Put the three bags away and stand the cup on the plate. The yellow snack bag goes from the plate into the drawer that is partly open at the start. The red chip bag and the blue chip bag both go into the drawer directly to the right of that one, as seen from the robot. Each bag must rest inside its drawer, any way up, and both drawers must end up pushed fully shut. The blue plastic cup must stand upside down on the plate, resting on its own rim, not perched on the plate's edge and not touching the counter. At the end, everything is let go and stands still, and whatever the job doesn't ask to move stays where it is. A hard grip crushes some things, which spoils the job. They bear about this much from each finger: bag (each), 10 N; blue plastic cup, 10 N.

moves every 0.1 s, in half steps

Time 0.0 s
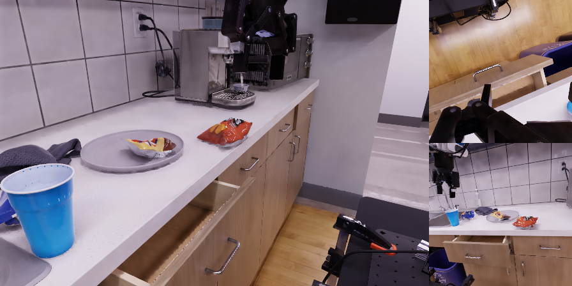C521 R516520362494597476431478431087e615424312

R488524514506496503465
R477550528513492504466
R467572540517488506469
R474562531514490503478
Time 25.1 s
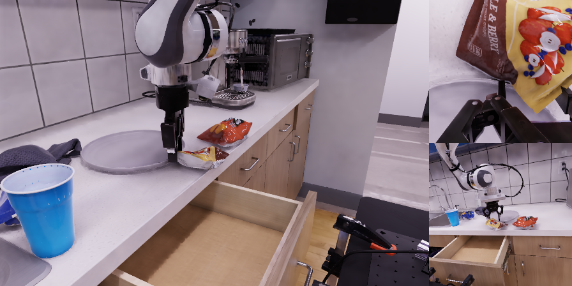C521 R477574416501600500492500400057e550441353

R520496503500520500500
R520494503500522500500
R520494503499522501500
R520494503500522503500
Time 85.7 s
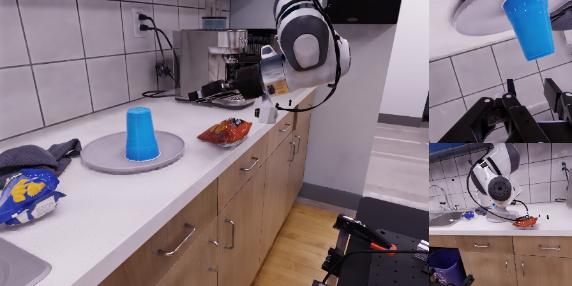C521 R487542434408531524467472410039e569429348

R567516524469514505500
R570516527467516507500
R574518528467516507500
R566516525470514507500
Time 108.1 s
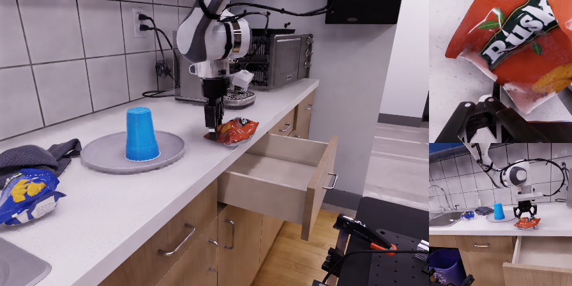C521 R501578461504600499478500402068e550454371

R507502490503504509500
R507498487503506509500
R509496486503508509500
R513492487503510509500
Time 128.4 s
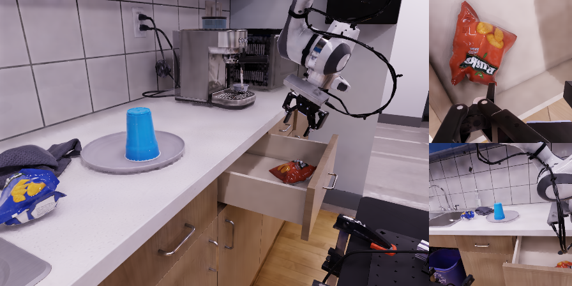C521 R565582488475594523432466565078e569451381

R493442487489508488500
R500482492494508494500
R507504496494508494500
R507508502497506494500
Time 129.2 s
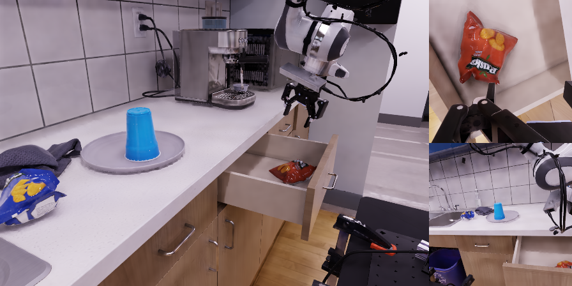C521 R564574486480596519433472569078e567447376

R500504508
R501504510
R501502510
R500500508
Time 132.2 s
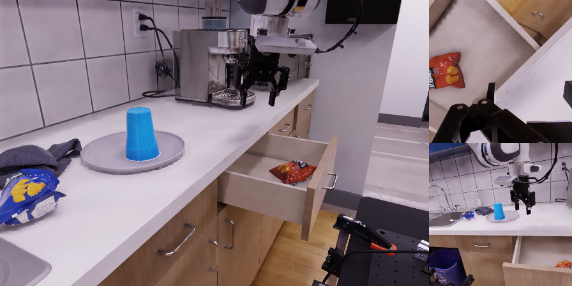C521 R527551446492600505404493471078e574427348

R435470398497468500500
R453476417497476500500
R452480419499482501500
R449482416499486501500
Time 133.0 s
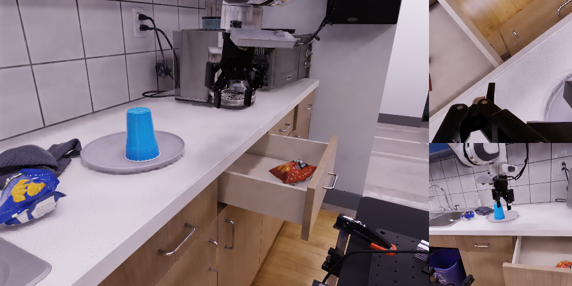C521 R510547427493600503411495455078e577425342

R442488411
R455490424
R452490421
R452488421
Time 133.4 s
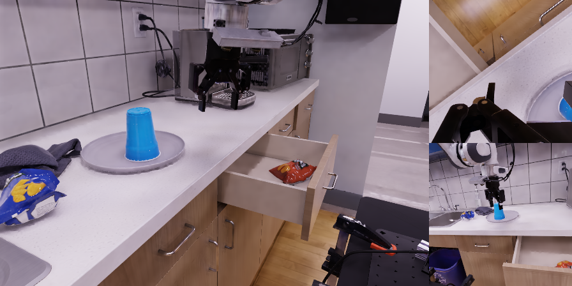C521 R501547417493600503411495455078e576424339

R445488414
R456488426
R453490423
R450490423
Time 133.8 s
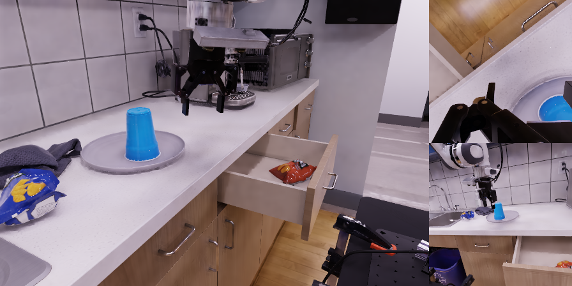C521 R492547408493600503411495455078e575424338

R443490416
R455488430
R449488433
R445486434
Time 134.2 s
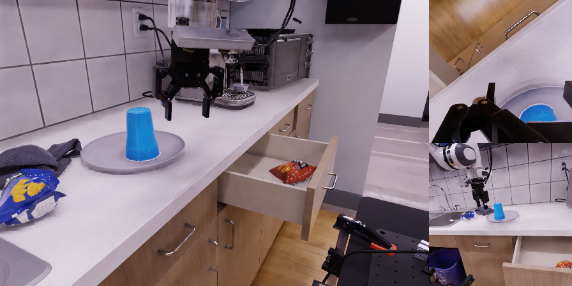C521 R486546400493600502411494455078e574424336

R435488430501494501500
R446490441
R440494444501492499500
R433498448500490497500
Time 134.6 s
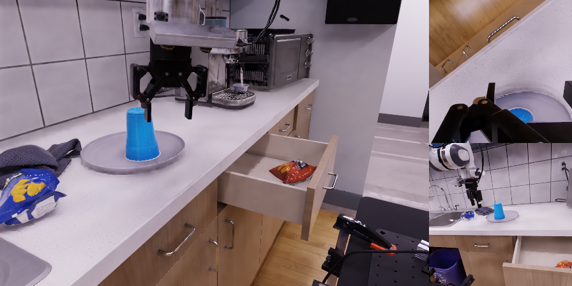C521 R476545391491600503412493453078e572425335

R423500444500488497500
R434500452500490497500
R430502454499486496500
R424502453499484496500
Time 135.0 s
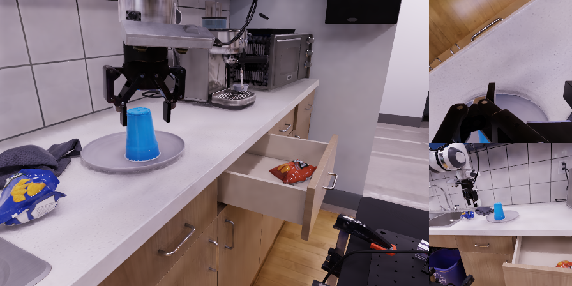C521 R466544384492600503414494449078e567426334

R413500453499482496500
R427500459500484497500
R423502460500480497500
R417502463499476496500
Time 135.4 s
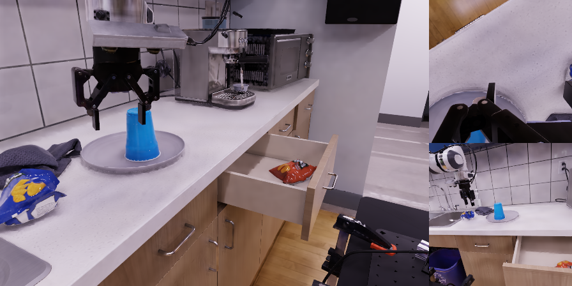C521 R456544380492600503418495443078e560429334

R407500462499472496500
R423500469499476496500
R418502470499472496500
R414504472499470496500
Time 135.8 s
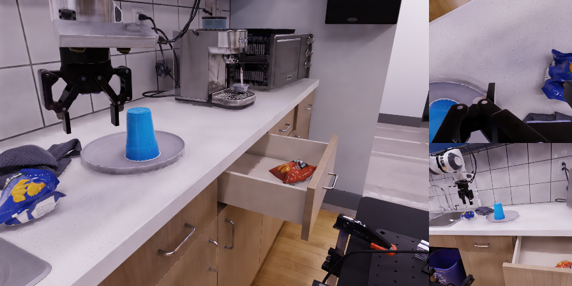C521 R445544376493600503424497435078e552433335

R403502469499466496500
R418502473500470497500
R414502472500470497500
R411502472499468496500
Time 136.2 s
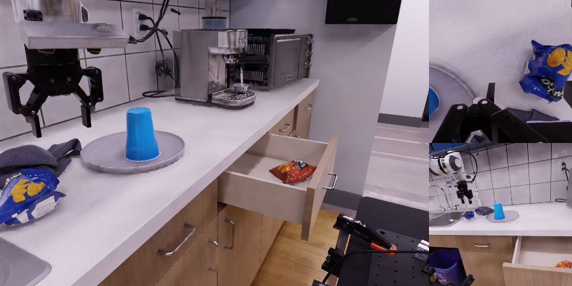C521 R433545373494600503432498427078e545439335

R407500470499466496500
R418500473500470497500
R424502476500472497500
R432502479500474497500
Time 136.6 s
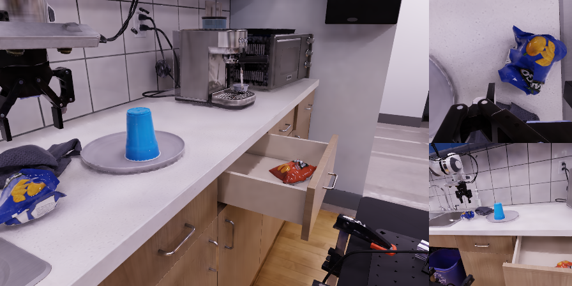C521 R423545370495600502440499420078e537445336

R440498481500476497500
R445498481500478497500
R452498482500480497500
R461498482500482497500
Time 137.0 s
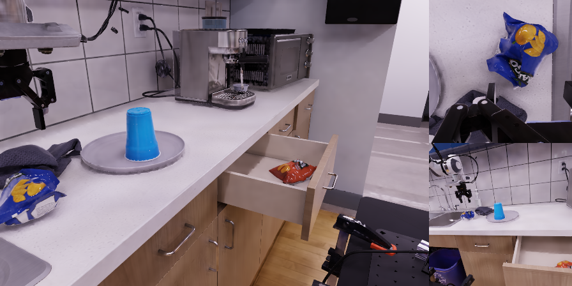C521 R417545369495600503445499417078e533451336

R465496484500482497500
R471496484499484499500
R471496484499484499500
R472496483499484499500
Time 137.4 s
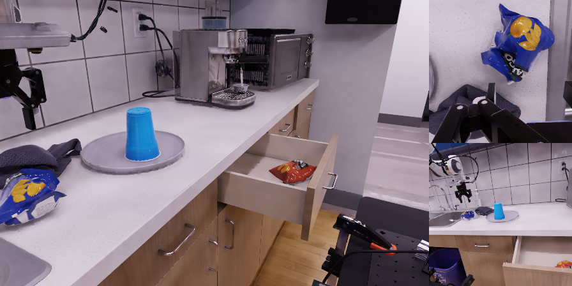C521 R413545369496600503448500414078e530455337

R476496484499486499500
R483496486500488500500
R489496486500490500500
R493496487500490500500
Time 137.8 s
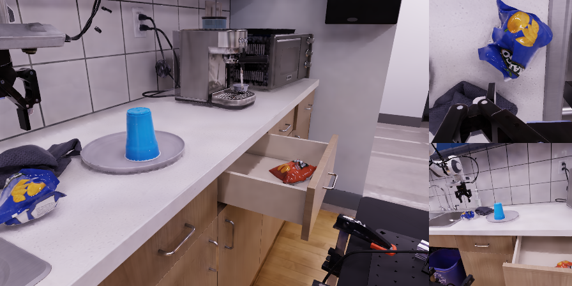C521 R411545368496600503450500414078e528457337

R495496486499490499500
R495496486499490499500
R496496487499492499500
R496498493
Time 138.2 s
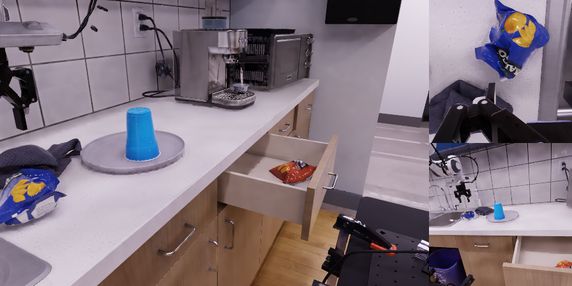C521 R410545367496600502452500412078e528457337

hold
hold
hold
hold
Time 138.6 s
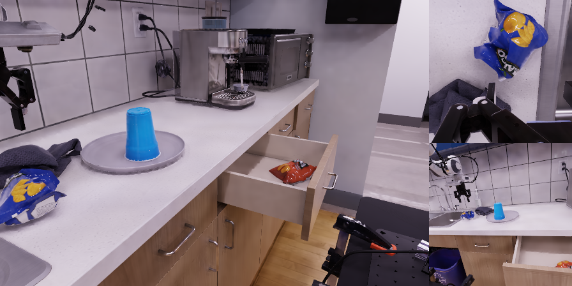C521 R410545367496600502454500411078e527458337

hold
hold
R486520514500494503480
R470542526501486504480
R454562539503482506484
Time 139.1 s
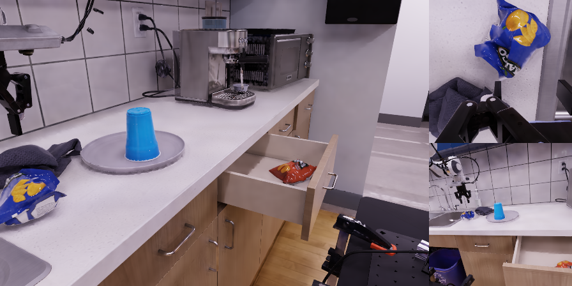C521 R409547368497600502457501410062e526460338

R448582542501482507492
R443592539503482509500
R449580530501486510500
R457578519501492510500
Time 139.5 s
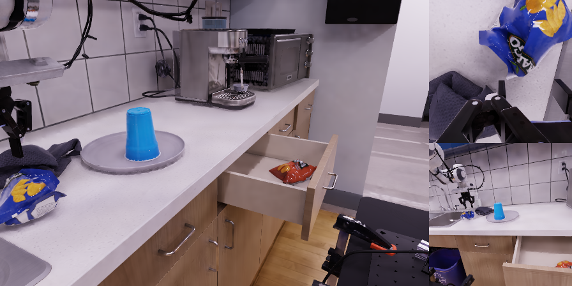C521 R405560373496600503465501406057e521470340

R467578512500496508500
R476576507500498508500
R480574502500498506500
R492556500499498504500
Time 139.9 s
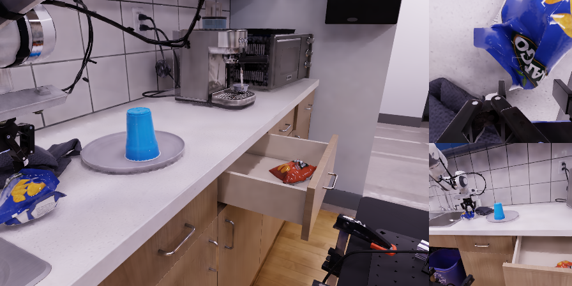C521 R404572373497600503466501406057e519476341

R500540497497500500500
R520520489496500496500
R537506484494500494500
R563498473494500494500
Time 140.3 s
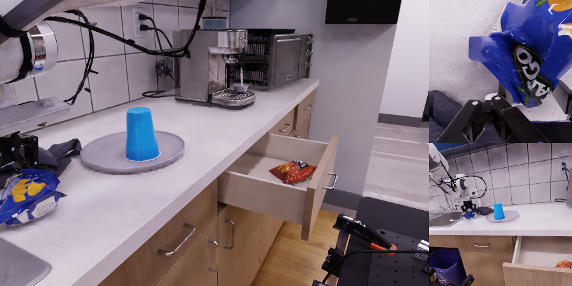C521 R406576372499600502466501406057e519477341

R585496465496500496500
R603488456
R611484454
R621482450
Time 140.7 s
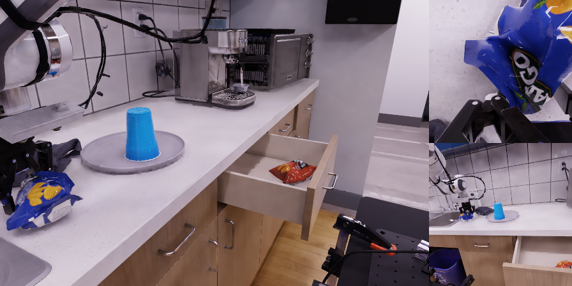C521 R414578369502600500467501406057e522469340

R627484450
R627484450
R621486455
R601486464
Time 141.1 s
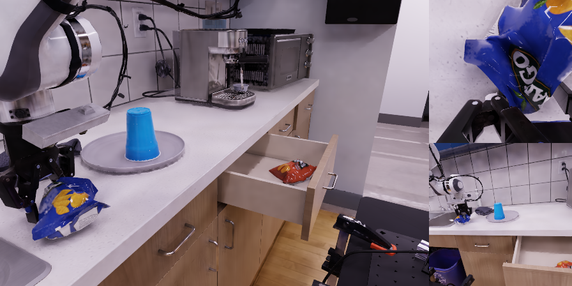C521 R429577362503600500468501405057e529455337

R590486469
R575486474500504506500
R567488477500504506500
R556488480500504506500
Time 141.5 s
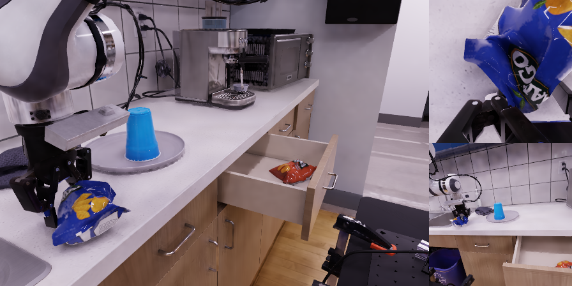C521 R438577360503600500468501405057e534449336

R548488481500504506500
R540488484501504507500
R536488485501504507500
R534490486501504507500
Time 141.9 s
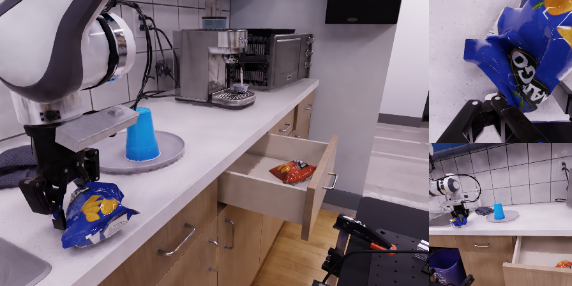C521 R441577358503600499468500405057e536447335

R534490486500504506500
R534490486500504506500
R527490488500504506500
R523490489501504507500
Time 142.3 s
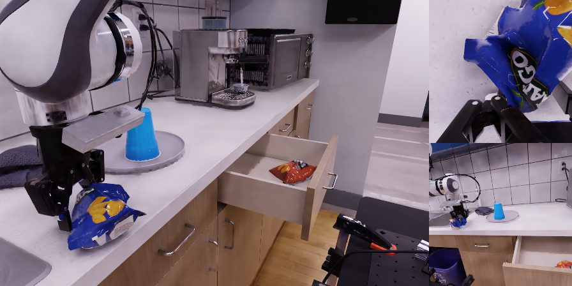C521 R444577357503600499468500405057e537445335

R517490492501504507500
R516490493501504507500
R516490493501504507500
R514490495500506506500
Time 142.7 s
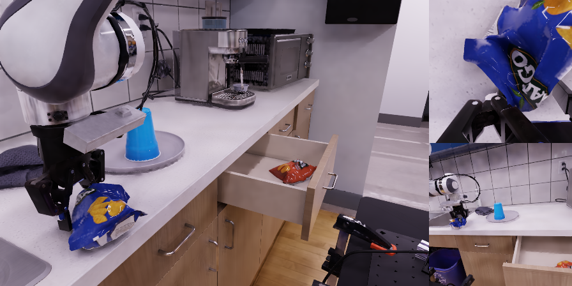C521 R444577357502600500468500405057e538445334

R519492493501506504500
R517496495
R514500495
R509504497
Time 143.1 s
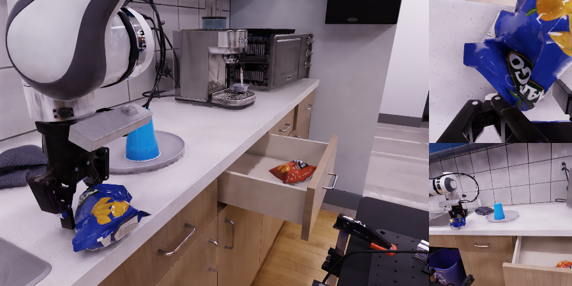C521 R446575356500600500467500406057e540442334

R501504501
R497504503
R496504504
R494504503
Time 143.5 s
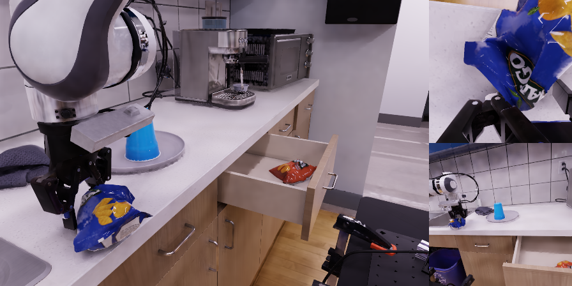C521 R446575356500600500466500406057e540442333

R496504501
R494504500
R494504500
R494504500
R496504501
R496504501
R496504501
R496502501
R496502501
hold
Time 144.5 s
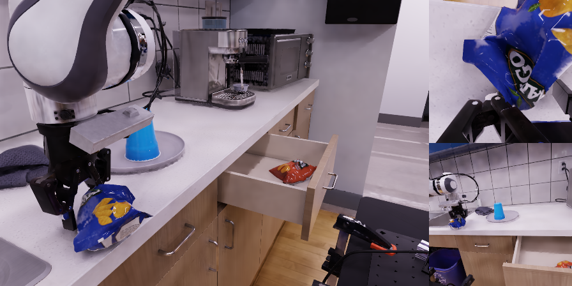C521 R446576356500600500466500406057e540442333

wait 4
R510498496
R516498493
R523498492
R523498492
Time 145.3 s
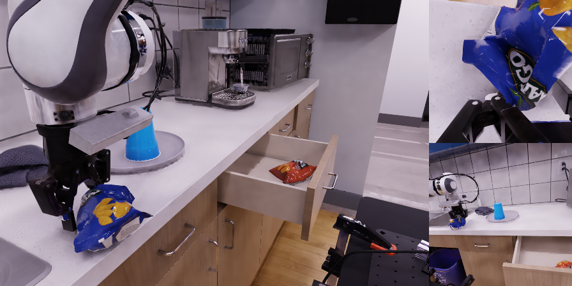C521 R446576356500600500466500406057e540442333

R527498491
R528494489
R531492489
R533490488
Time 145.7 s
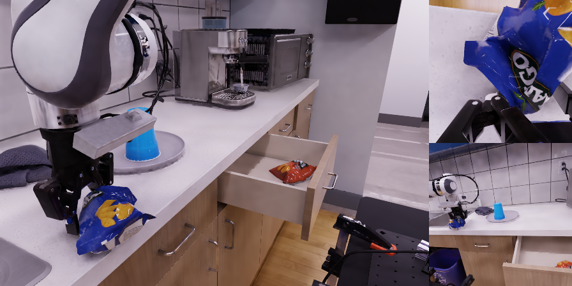C521 R447577356501600500466500406057e540442333

R528488489
R524486491
R521486493
R519486493
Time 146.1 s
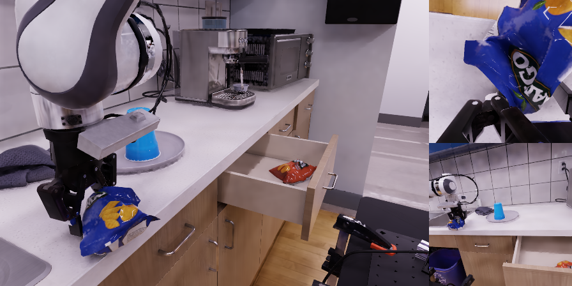C521 R449577355501600500466500406057e541441333

R517488495
R513490496
R507494499
hold
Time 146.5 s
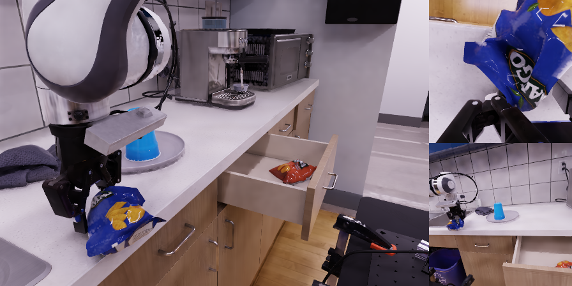C521 R451575354500600500466500406057e543439333

hold
R496504501
R496504501
R496504501
R496504501
R496504501
R496504501
R496504501
R496504501
R496504501
R496504501
R496504501
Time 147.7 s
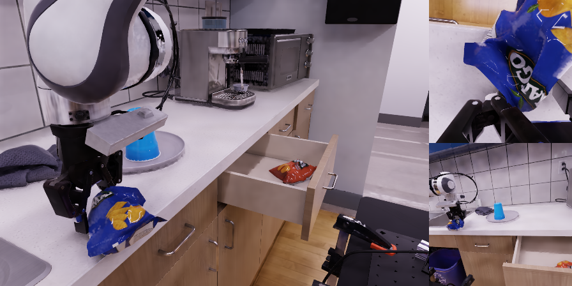C521 R452575354500600500466500406057e544439332

R496502501
R496500501
hold
hold
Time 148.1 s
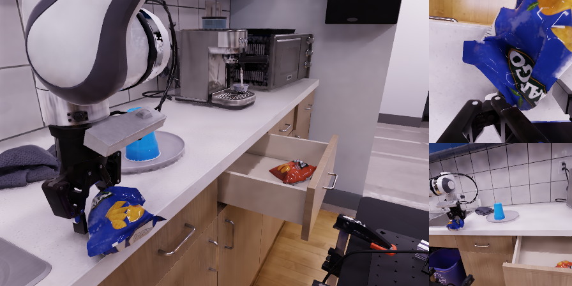C521 R451576354500600500466500406057e543440333

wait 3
R494482503500496500500
R486464505
R486442505500482503500
R496422504501468504500
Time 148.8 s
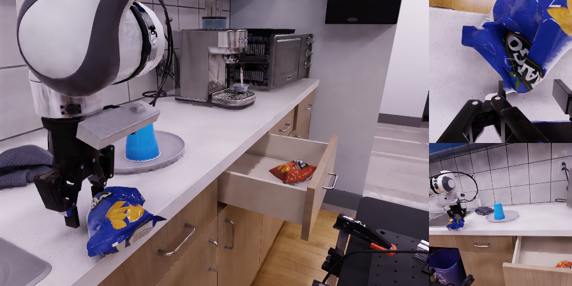C521 R447572355497600501468500405057e544439332

R507410502503458506500
R517400500501454507500
R543418489514460512529
R567440477527468516529
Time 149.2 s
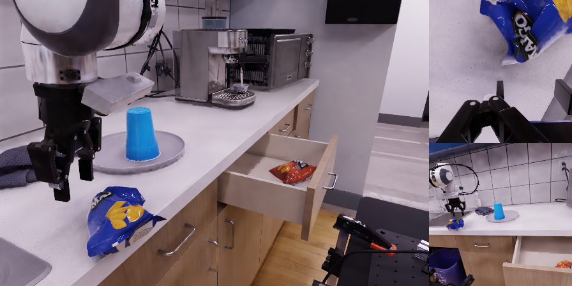C521 R445561356491600504486503401065e550435331

R584458466536474520526
R591468453539480526517
R594472451539482526509
R593472455538482528500
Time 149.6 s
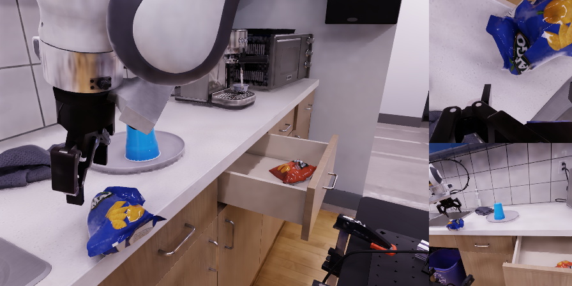C521 R453557351478595524495524403086e560428327

R587476460536482526500
R580480465536480526500
R573488469538478522500
R566492470539476520500
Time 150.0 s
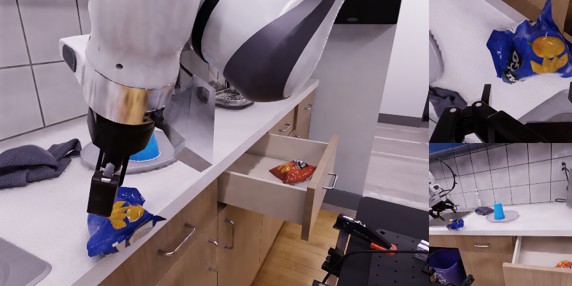C521 R462557346464584540501543410086e568425326

R557498476541476516500
R551498484544476516500
R543500487545476515500
R540502487546474514500
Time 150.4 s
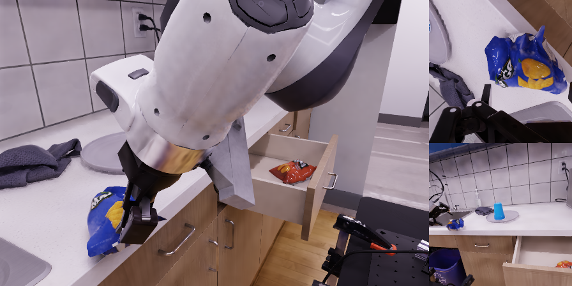C521 R468559343453572550509560421086e570424324

R536506488546472511500
R534510489546470511500
R530516491548470509500
R530522491547470508500
